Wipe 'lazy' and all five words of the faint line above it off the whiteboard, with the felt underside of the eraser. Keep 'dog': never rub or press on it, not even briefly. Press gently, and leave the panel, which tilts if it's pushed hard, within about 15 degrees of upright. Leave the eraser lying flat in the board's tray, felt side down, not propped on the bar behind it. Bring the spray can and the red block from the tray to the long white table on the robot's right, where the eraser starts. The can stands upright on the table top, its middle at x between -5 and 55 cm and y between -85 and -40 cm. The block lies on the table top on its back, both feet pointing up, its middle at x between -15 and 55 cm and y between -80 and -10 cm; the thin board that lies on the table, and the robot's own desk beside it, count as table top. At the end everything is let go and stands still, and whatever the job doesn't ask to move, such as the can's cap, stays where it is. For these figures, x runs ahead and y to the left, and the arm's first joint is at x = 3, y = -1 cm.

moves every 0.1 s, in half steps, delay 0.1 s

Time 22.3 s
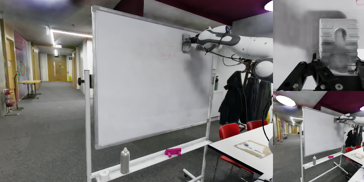C508 R601435562452505588412501452057e661491413

R418508478
R430508481
R421508476
R416508469
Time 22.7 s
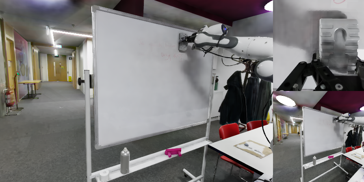C508 R591434557453505588412501453057e659491412

R431508476
R423508472
R421506468
R434504476
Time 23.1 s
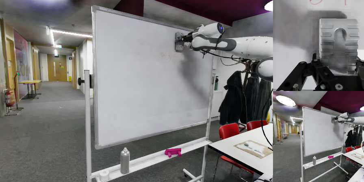C508 R583435553453506588412501453057e658491410

R426502472
R421502473
R434500483
R426498482
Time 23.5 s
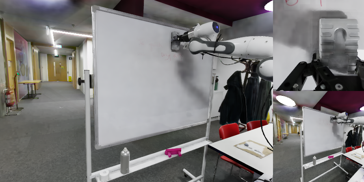C508 R572436547453505588412501453057e657491410

R420496484
R431494493
R437516498
R445538505
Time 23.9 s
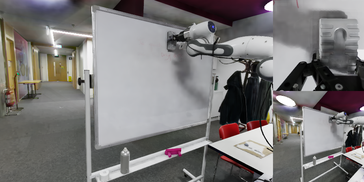C508 R565436543452505588412500452057e656491409

R458566513
R467594512
R473592510
R483608510
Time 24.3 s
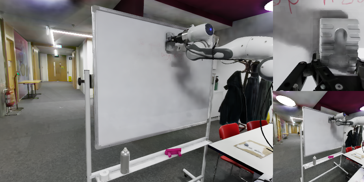C508 R562441541454502589411500454057e657490408

R490618507
R494600505
R484600502
R474594494
